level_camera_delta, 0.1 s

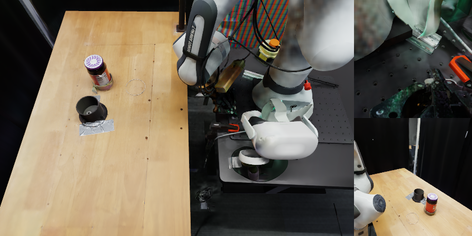R 224 745 406, 62 66 -44, -56 -2 -83, 1. Camera 761, 1 89 46, 100 -1 0

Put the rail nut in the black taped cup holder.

R502495500500500498501
